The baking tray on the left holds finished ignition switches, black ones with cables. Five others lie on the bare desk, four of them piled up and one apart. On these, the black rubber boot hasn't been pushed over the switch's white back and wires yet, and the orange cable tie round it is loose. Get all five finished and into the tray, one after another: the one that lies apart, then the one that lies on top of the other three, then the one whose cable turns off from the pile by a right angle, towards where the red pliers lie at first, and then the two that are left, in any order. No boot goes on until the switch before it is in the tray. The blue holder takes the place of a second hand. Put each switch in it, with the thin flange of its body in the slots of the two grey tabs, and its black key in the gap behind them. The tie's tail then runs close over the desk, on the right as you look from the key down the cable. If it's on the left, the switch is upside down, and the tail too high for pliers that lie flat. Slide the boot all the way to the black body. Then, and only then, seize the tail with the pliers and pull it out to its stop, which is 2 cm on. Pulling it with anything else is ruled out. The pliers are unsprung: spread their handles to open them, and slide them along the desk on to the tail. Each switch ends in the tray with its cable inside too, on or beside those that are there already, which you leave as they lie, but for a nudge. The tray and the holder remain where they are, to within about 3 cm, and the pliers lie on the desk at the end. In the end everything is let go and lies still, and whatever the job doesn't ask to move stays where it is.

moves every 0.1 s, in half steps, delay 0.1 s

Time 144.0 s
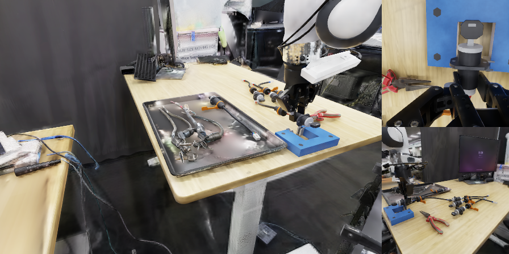C528 R580568397518598506409519463027e627422331

R488500509
R497502503
hold
hold
hold
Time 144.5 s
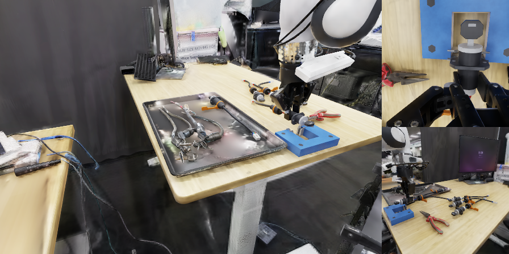C528 R578568399517598506409518464027e627423333

R502496499
R502496499
R502496499
R502496499
R502496499
R502496499
R502496499
R504496499
R504498499
R504498499
R504498499
R503498497
R503500497
R503500497
R501500497
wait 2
R501506497
R499512498
R499516498501498502490
R500520500
R498526501503500503490
R494526502
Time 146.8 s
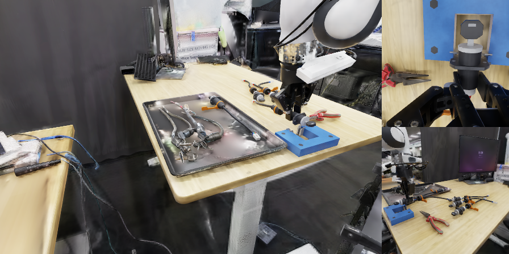C528 R579568399518598507409520463027e627423333

R493524503
R491522504500500506490
R489518504500500506490
R489516504500500506490
R489516504500500506490
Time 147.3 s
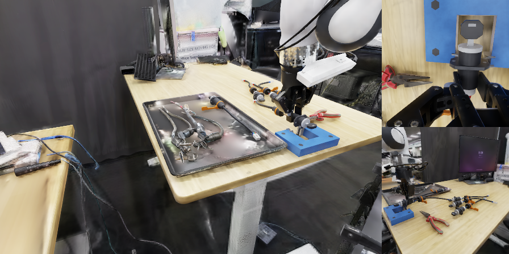C528 R580570399520598508409521464027e627423334

R489516504500500506490
R491514504498500507490
R494510500
R496506501
hold
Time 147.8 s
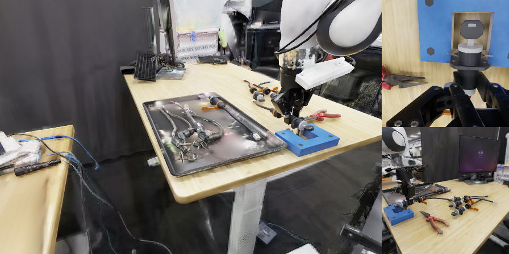C528 R578572399517598508409518464027e627424336

hold
R501496502
R501496502
R501496502
R501496502
R501496502
R501496502
R501496502
R501496502
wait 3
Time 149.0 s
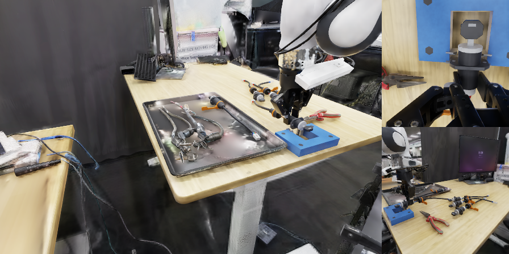C528 R578572399516598508409518463027e627424337

hold
R502504499
R501510497
R501516497
R501520497
R501526497
R501532497
R499530496
R495532498
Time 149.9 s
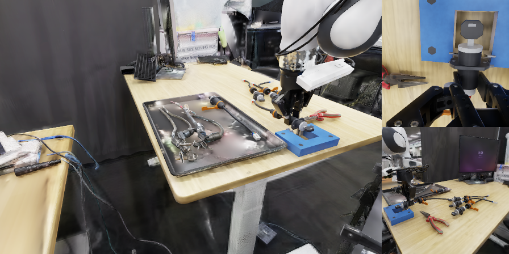C528 R579573399517598509409519462027e627424337

R492532497
R492530497
R492534497
R494538496
R495536498
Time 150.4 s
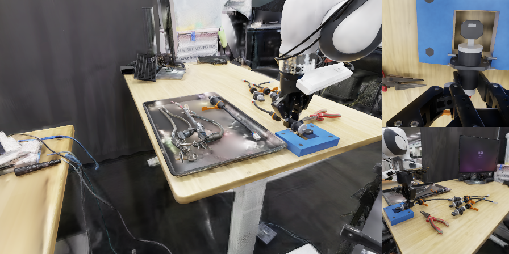C528 R579575399516598509409518462027e627425340

R497532497
R497526499
R497522499
R497520499
R497518497
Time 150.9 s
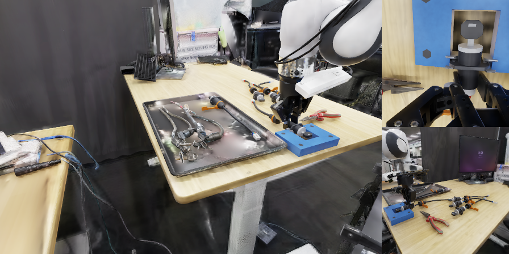C528 R578577399516598508409518462027e627426342

R497516499
R497512499
R497508497
R497508497
R497506497
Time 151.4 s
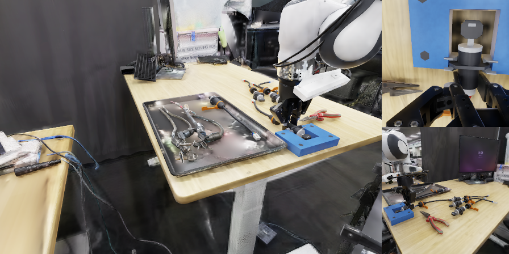C528 R578579399516598509409519464027e627427343

R497506499
R497506499
R497506497
R495506498
R495510498
R495516498
R495516498
R495516498
R500500500500500500490
hold
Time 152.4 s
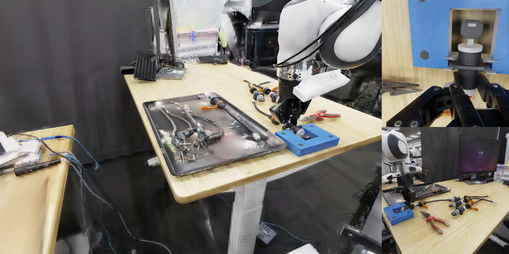C528 R578579400517598510409519464027e627427343

R500498500
R501496497
hold
R501486497
R501474497
R501464497
R502452499
R504444500
R504436500
R504442500
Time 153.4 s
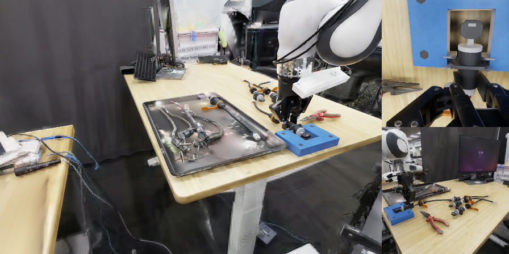C528 R578577399516598508408518465027e627426342

R506452500504496499490
R506460500504496499490
R506466500
R509470501
R511472500
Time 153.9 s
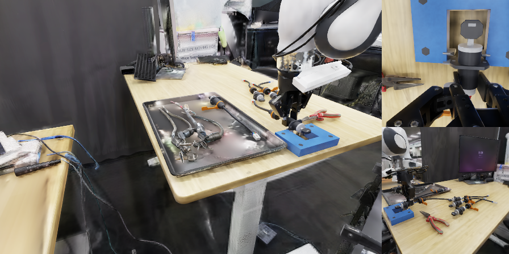C528 R577573399516598508408518465027e627425338

R511476502
R514484497
R512494491
R507500491
R502504495
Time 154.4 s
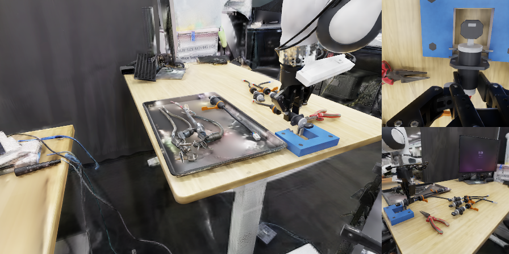C528 R578570400516598510409519464027e627423334

R499504498
R498504501
R496504501
R496502501
R496502501
R496502501
R496502501
R496502501
R496502501
R496502501
R496502501
R497502503
R497502503
R497502503
hold
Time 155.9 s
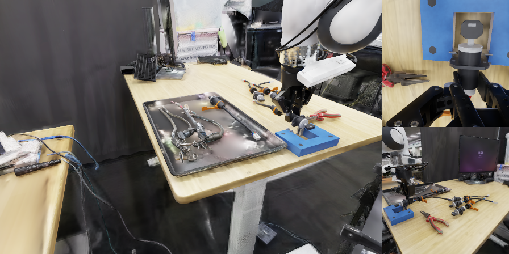C528 R578570399517598509409519464027e627423334

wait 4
R502504499
R502510499
R500510500
R500508500
R499504503
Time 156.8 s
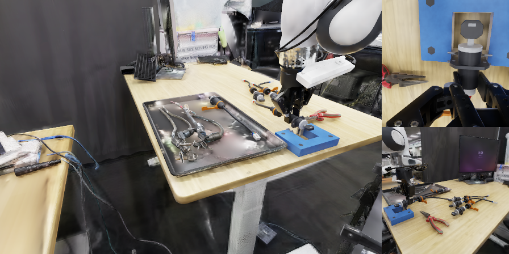C528 R578571399516598508409518463027e627423335

hold
hold
R501506502
R501512502
R497516499
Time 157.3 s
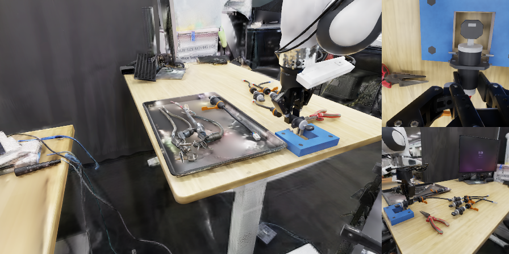C528 R579571399517598509409519462027e627424336

R495520498
R491520499
R489522500
R489518500
R490520497
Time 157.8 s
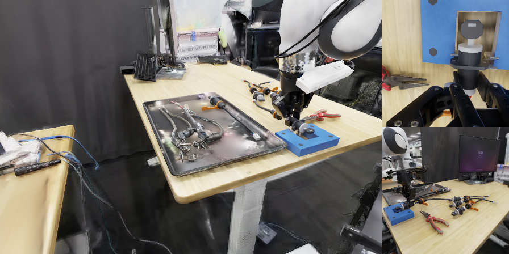C528 R579574400518598509410520462027e627425339

R492522497
R495520498
R497524497
R497526499
R497522499
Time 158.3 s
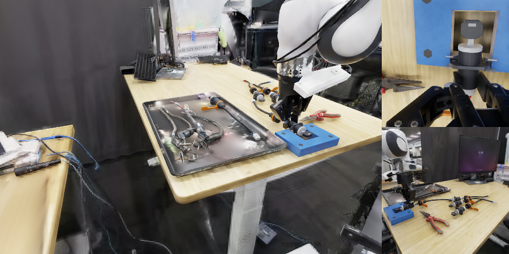C528 R578577399518598509409520462027e627426341

R497516499
R497510499
R497504499
R497504499
R497504497
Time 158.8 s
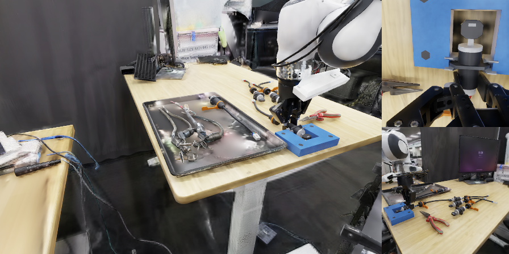C528 R578579400518598509409520463027e627427343

R499504496
R499504496
R499504496
R499490496
R499476496
R499462498
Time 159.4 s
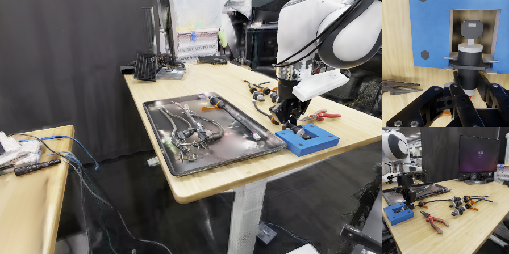C528 R578579400518598509409520464027e627427343

R501450497
R502438499
R504430500
R506440500
R506452500
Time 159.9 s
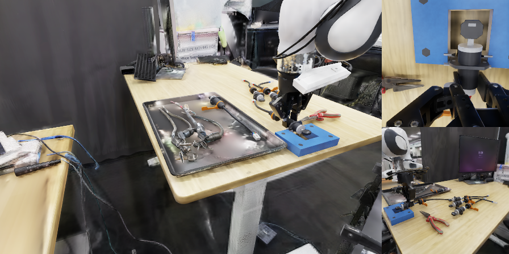C528 R577574399516598508408518465027e627425339

R508466499
R513478495
R514484491
R513488489
R510490492
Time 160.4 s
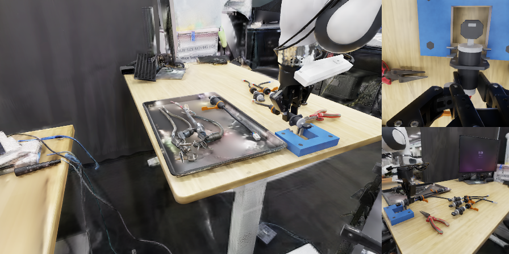C528 R577570400516598509408518464027e627423335

R506494493
R501498497
hold
hold
hold
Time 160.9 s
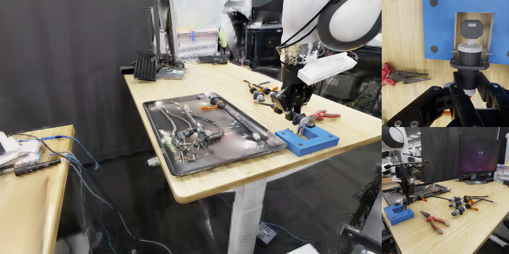C528 R579569399517598509409519463027e627422332

hold
hold
hold
hold
hold
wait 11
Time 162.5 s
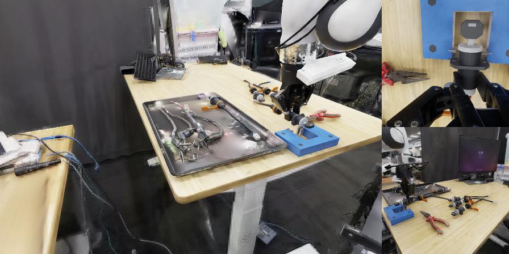C528 R578569399516598509409519463027e627423333

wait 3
R500504500
R500510500
R499514498
R497518499
R496514500
R491510499
R491504499
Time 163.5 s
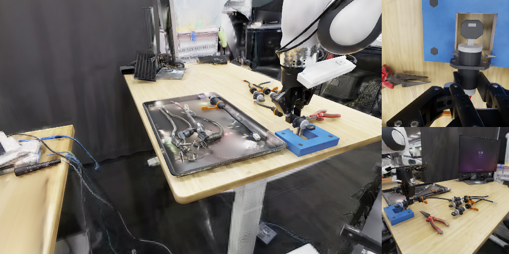C528 R579571399517598509409519463027e627423335

R492502501
R492500501
R492500501
R494502500
R496502500
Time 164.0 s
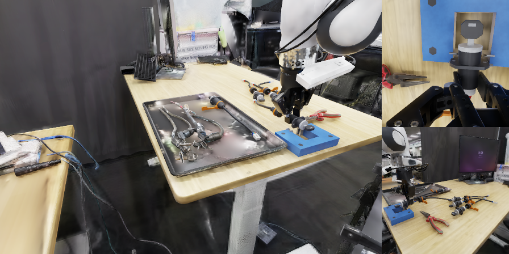C528 R579571399517598509409519463027e627424336

hold
hold
R500506500
R499510498
R499516498
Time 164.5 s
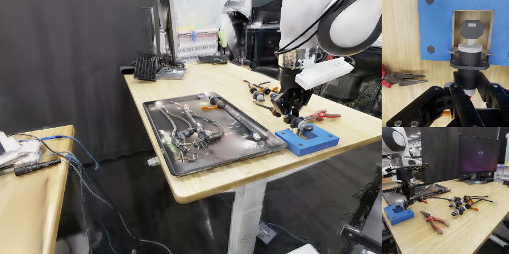C528 R578572400517598510409519464027e627424336

R499518498
R499520498
R500520500
R497516499
R497516499
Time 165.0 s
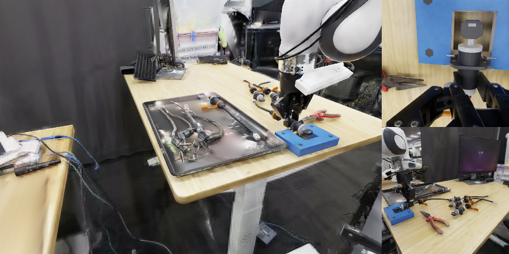C528 R578575399517598510409519464027e627425339

R497516499
R497514499
R498516501
R498518501
R498516501
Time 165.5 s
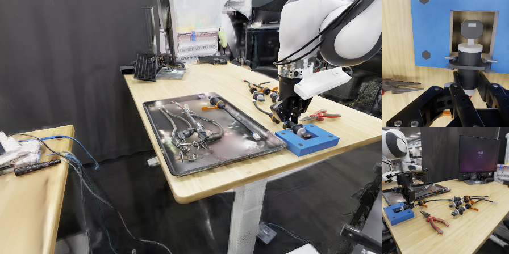C528 R578577399517598510409519464027e627426342

R497510499
R497506499
R497504499
R497504499
R497504499
R497504499
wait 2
R499490498
R499478498
R499464498
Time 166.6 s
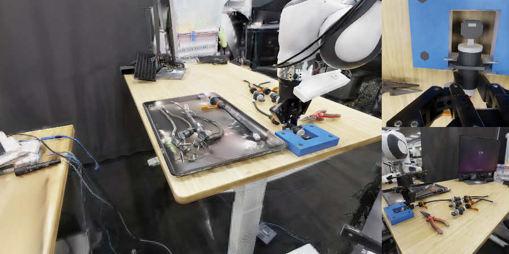C528 R578579399517598510409519464027e627427343

R501452497
R504442499
R506434498
R506442500
R508454499
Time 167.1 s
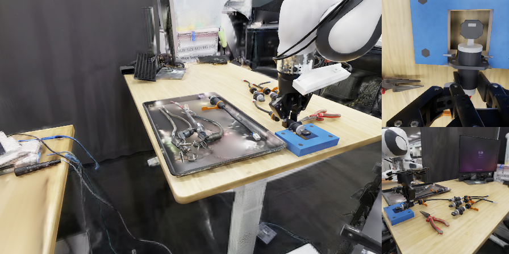C528 R577574399516598508408518465027e627425340

R510466498
R514474497
R518480495
R518482495
R519486493
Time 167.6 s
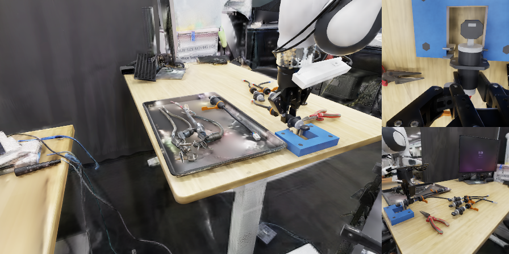C528 R576571400515598509408518465027e627424336

R516490492
R510496492
R504498494
hold
hold
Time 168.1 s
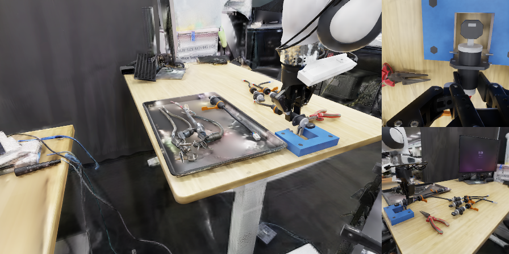C528 R579569399517598510409519464027e627423333

R497502503
R497502503
R497502503
R497502503
R497502503
R497502503
R497502503
R497502503
R497502503
R497502503
R497502503
R498504501
R498504501
hold
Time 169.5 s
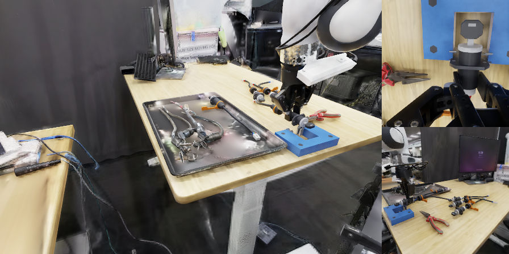C528 R578569399517598510409519464027e627423333

hold
hold
hold
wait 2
R500504500497500508490
R497510499495500515490
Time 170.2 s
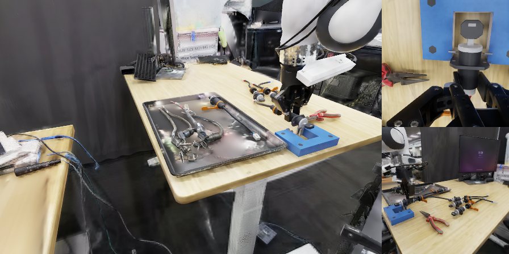C528 R578570399516598509409518464027e627423334

R497510499495500515490
R497510497497500514490
R495508493499500509490
R493506492501500508490
R492504490500500506490
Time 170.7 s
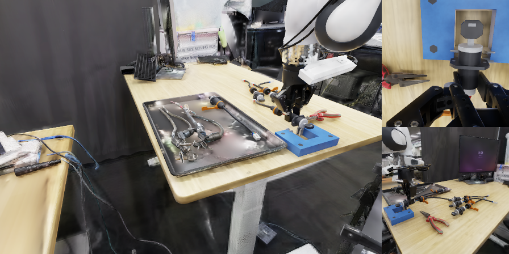C528 R579571400512599506408514464027e628423335

R495502491500500506490
R497502493
R500500494
hold
hold
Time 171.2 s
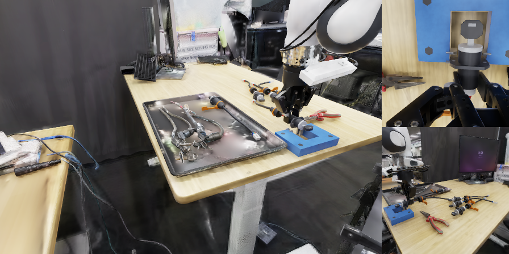C528 R578571399509599506408511464027e628423335

R502496499
R501494502
R503496501
R503496501
R503496501
hold
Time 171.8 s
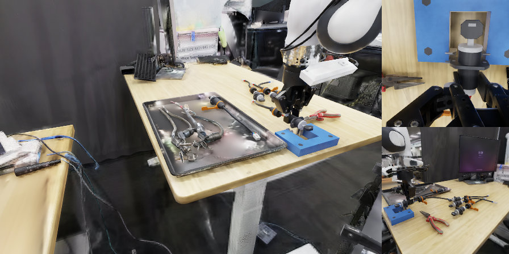C528 R578571399509599506407511464027e628423335

hold
hold
R502506499
R500512500
R500516500
R498520501
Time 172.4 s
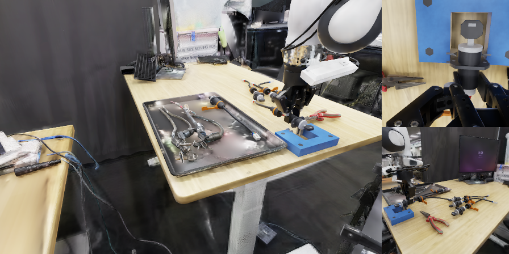C528 R578571399509599506408511464027e628423335

R499526503
R497530503
R493530505
R491532504
R490534502
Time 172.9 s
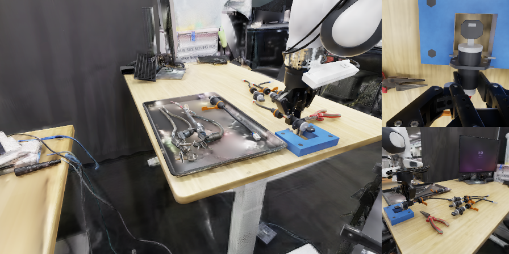C528 R579573399510599507408512462027e628424336

R489534500
R490536497
R490540497
R492538497
R495536498
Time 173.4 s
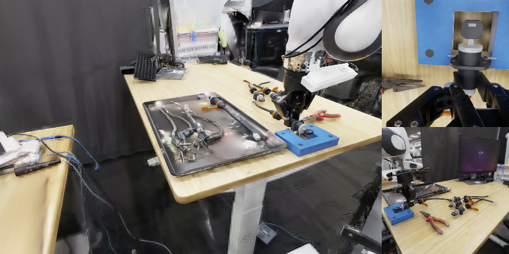C528 R579574399509599508408512462027e628424338

R500500500500500500490
hold
hold
hold
hold
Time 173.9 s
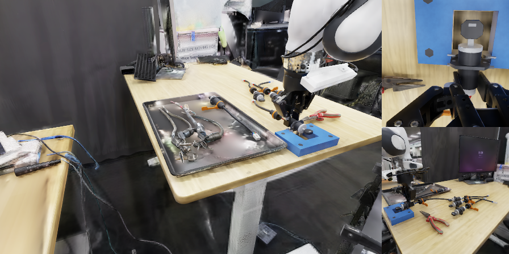C528 R579574399509599508408512462027e628424337

hold
R500490500
R500476500
R500466500
R504458500
R508468499
R510480498
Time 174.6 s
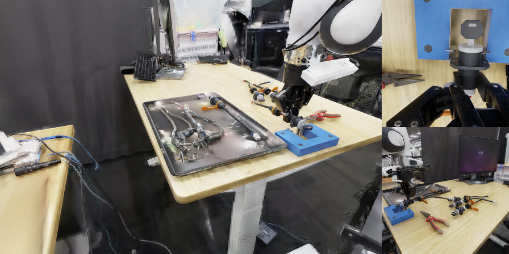C528 R577570400507599508408510462027e628423334

R509490496
R507498497
R506500498
hold
hold
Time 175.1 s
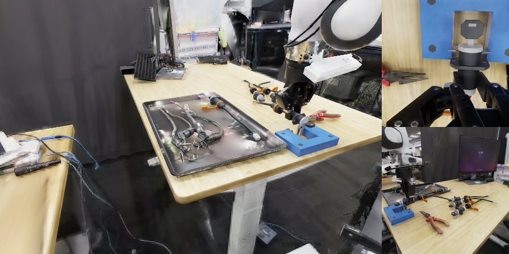C528 R579568399509599509408511462027e628422331

hold
R497498503
R497498503
R498498505
R498498505
R497498503
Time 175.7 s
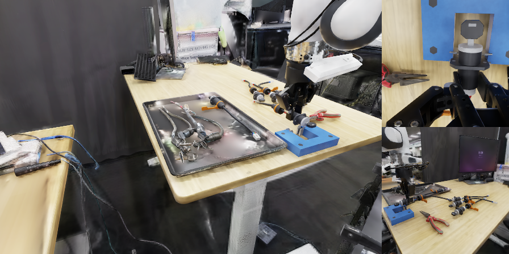C528 R579568399510599508408512462027e628422331

hold
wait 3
R498508501501500497490
R497514499500502496490
R496516500502502493490
R492522501502504493490
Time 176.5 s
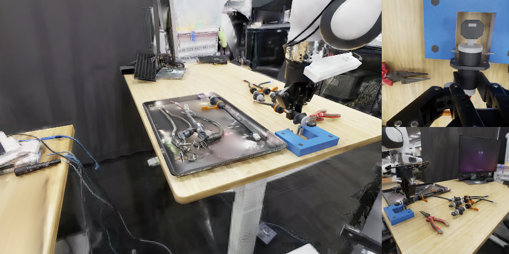C528 R579568399511599509409514462027e628422331

R489526500502504493490
R490528502500504494490
R490524502
R490520502
R493516503
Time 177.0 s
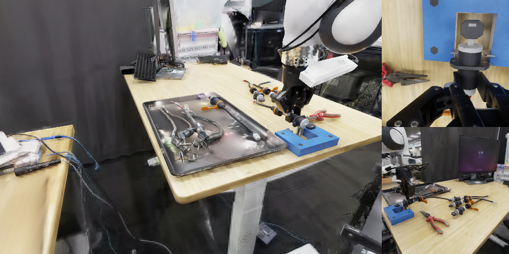C528 R579570399515598509409518462027e627423334

R494514502
R494512502
R496512500
R496510500
R496508500
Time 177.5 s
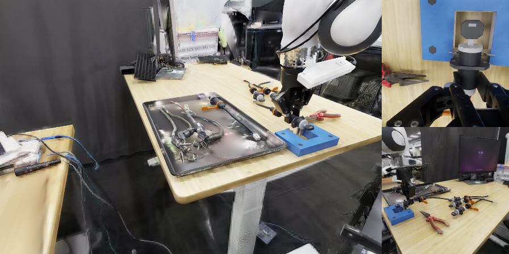C528 R578571399516598509409518463027e627424336

R498504501
hold
hold
R500504500
R500508500
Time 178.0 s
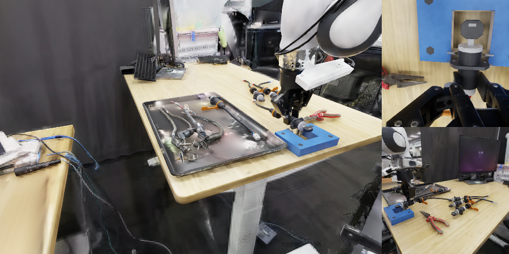C528 R578572399516598509409518463027e627424337

R500514500
R498516501
R497520499
R496520500
R494516500
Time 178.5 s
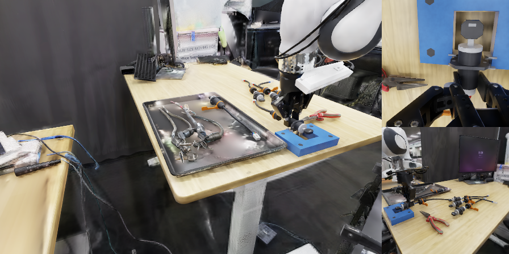C528 R579574400517598509409519463027e627425339

R496518500
R497520499
R497518499
R498518501
R498520501
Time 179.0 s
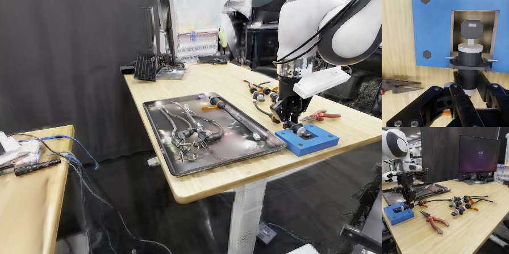C528 R578577399517598509409519463027e627427342

R498518501
R498512501
R497510499
R497510499
R497510499
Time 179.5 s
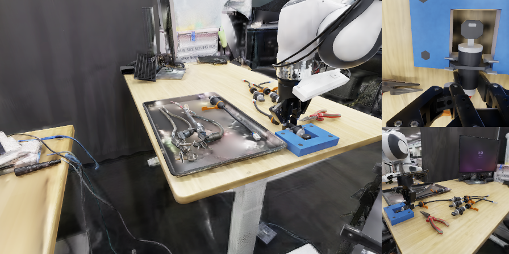C528 R578579400517598509409520464027e627427343

R497510499
R497508499
R497508499
R497508499
R497508499500500504514
R497508499500500504513
R497508499500500504513
R497508497500500504506
R496504495
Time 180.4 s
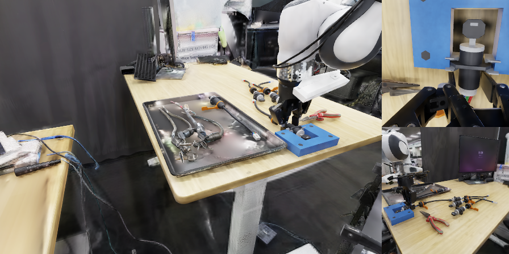C528 R579579400517598509409519464040e627428344

R497500497
R499498496
R501496497
R501496497
R503496497
R503496497
R499468496
R497440497
